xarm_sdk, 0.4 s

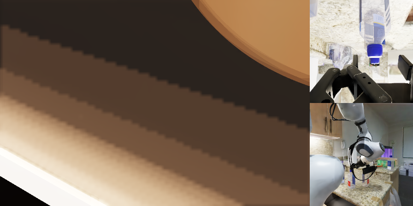R 451 191 196, 15 83 -53, -98 17 0, 66. Camera -23 871 741, 40 -67 -63, -86 -51 0
arm.set_servo_cartesian([450.5, 191.3, 195.8, -179.7, 57.8, -99.8])
arm.set_gripper_position(632)

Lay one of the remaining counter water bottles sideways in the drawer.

arm.set_servo_cartesian([453.2, 211.1, 182.4, -179.7, 57.8, -99.9])
arm.set_gripper_position(635)
